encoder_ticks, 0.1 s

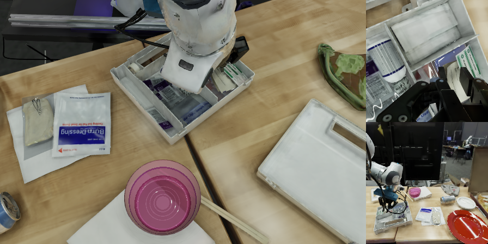R joints 9 -5 10 -142 19 120 -9, 349 185 50, -35 18 -92, -22 94 27, 26. Camera 729 113 554, -45 2 -89, 0 100 2
2154,1996,2158,437,2267,3408,1943,26

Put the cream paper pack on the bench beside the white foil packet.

2153,1997,2158,438,2286,3406,1939,26
